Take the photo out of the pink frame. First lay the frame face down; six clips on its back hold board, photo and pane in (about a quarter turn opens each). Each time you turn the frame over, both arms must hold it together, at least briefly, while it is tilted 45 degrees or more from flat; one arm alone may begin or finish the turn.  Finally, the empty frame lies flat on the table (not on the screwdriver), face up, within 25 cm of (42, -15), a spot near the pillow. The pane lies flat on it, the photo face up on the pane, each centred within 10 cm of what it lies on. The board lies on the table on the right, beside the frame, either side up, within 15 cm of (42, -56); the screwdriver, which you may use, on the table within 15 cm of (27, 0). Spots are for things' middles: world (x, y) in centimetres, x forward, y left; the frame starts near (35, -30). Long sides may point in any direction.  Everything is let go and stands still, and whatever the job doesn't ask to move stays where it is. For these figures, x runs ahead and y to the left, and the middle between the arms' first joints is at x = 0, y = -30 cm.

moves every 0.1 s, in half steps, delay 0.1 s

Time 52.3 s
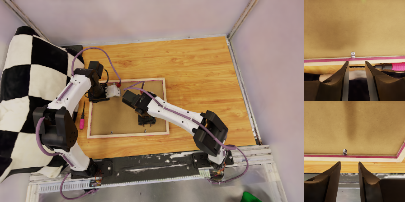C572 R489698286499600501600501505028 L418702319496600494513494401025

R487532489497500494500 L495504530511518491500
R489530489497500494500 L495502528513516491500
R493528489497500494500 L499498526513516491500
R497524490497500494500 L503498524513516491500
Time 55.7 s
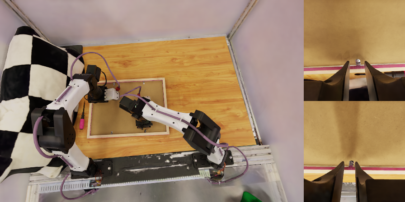C572 R486707283500600500600500505013 L417707321499600500504500400018

R507520491 L496524496
R501510494 L496524496
R498506498 L496522496
R498506498500500500494 L499520494496498502495
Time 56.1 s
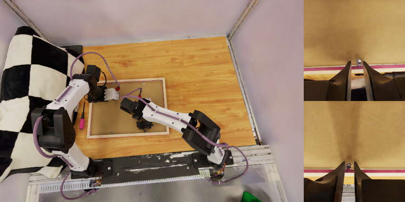C572 R487708282501600500600499505013 L417708321499600500505500400018

R498506498500500500494 L500512496498498500495
R498506498 L500508498
R500506498 L500508500
R500506498 L500508500
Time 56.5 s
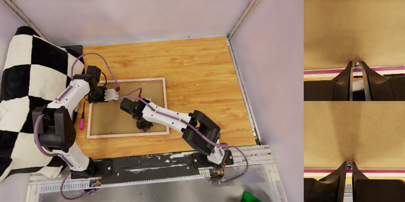C572 R487708282501600500600499505008 L416709320499600498505499400013

R500506498 L500508500
R500506498500500498493 L500508500500500500494
R500506498500500498493 L500508500500500500494
R500506498498500498493 L500508502
R500506498 L500508500
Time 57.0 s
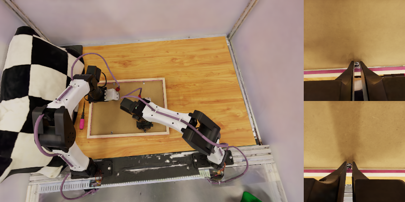C572 R487708282501600500600499505008 L416709320499600499505499400008

R500506498 L500508500
R500506498 L500508500
R500506498 L500508500500500500492
R500506498 L500508500500500500492
R500506498 L500508500500500500493
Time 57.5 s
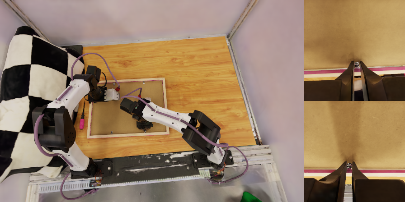C572 R487708282501600500600499505008 L416709320499600499505499400008

R500506498 L500508500
R500506498 L500508500
R496506498500482498493 L500508504500484500493
R494506495500466498493 L497508508500466500493
R494506495500420498493 L497508508500420500493
R494506495500378498493 L497508506498380500493
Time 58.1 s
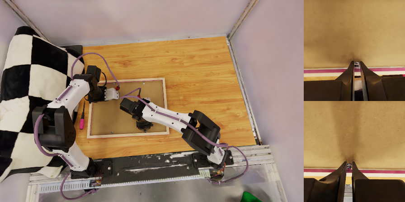C572 R486708282500600500599500514008 L416709320499600499516499401007

R496506496498346498493 L498508504498350500494
R498506498498330498493 L498508502500334500494
R501506494498352496493 L496508502500356500494
R503506492498380496493 L494508499498384500494
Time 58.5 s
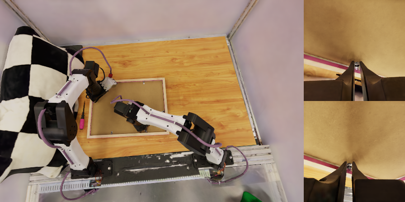C572 R485708281499600501567500574008 L416709322500600499575500434007

R506506497499374494494 L496508498496378500494
R508506499499358494494 L498508496496360500494
R510506501499384492494 L501508494494386499494
R512506503499422492494 L503508494494424499494
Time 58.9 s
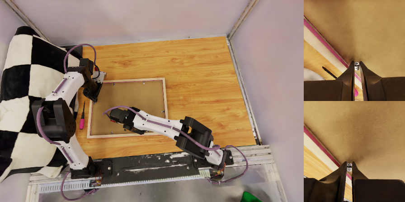C572 R484708280499600501516499599007 L415708322500600501599500484007

R511506507499458494494 L505508494494460501494
R513506509499478494494 L507508495494480501494
R513506509499486494494 L507508495494488501494
R513506509498490496494 L507508495494492501494
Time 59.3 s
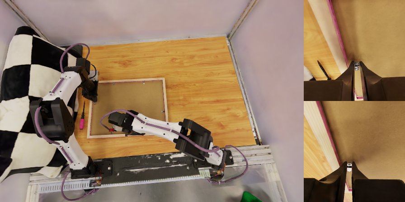C572 R484708279499600500502500600007 L414708322500600501600500500007

R513506509498492496494 L505508494494494499494
R511506509498492496494 L505508494494496499494
R513506509498494496494 L505508494494496499494
R508502505499494494514 L509508495494498501494
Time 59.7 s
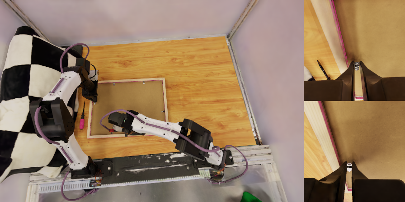C572 R484708279499600500501500600007 L414708322500600501600500501007

R502498500499494494508 L509508495494498499494
R502494500498494496507 L507508495494498499494
R502490502498496496500 L505508494494496499494
R502476502 L507508495494498499494
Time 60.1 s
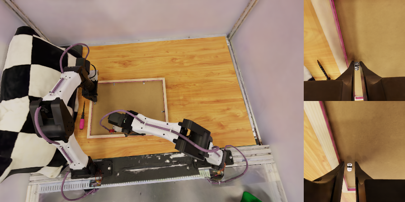C572 R484708279500600500500500600016 L414708322500600501600500501007

R502464502 L509508495494498499494
R502444502 L504504496494498499514
R500424502 L502498498494498499508
R503428524504510504500 L502494498494498501507
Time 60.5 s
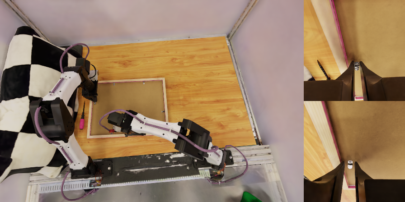C572 R485706279502600500500500600015 L414708322500600501600500501017

R513438546509526509500 L506492499
R523448565513540513500 L504478498
R526446579516550518500 L502466498
R525444589520556522500 L502446496
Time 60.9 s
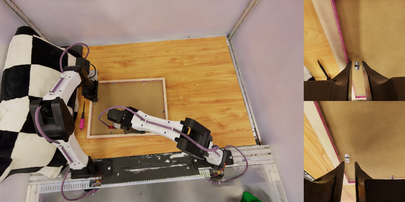C572 R487704283501600501513499599015 L414708321501600498600499501015

R519442588522556522500 L502426500
R515446586522556522500 L504420504
R517448584522556522500 L504418502
R518450578522550520500 L521434474
